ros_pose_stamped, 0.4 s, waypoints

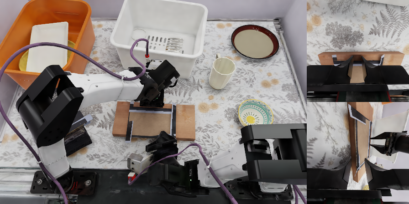R 145 -3 37, 77 46 -45, 52 -4 85, 40. L 285 31 45, 50 -2 -86, -4 -100 0, 26. Camera -118 8 775, 48 2 -88, 3 -100 -1
right_pose: {position: {x: 0.1450, y: -0.0026, z: 0.0374}, orientation: {x: 0.526, y: 0.668, z: 0.492, w: 0.187}}
right_gripper: {position: 0.0401}
left_pose: {position: {x: 0.2847, y: 0.0312, z: 0.0447}, orientation: {x: 0.965, y: -0.019, z: 0.260, w: 0.004}}
left_gripper: {position: 0.0256}

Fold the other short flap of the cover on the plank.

right_pose: {position: {x: 0.1450, y: -0.0026, z: 0.0375}, orientation: {x: 0.525, y: 0.668, z: 0.493, w: 0.187}}
right_gripper: {position: 0.0399}
left_pose: {position: {x: 0.2667, y: 0.0307, z: 0.0455}, orientation: {x: 0.965, y: -0.019, z: 0.260, w: 0.010}}
left_gripper: {position: 0.0261}
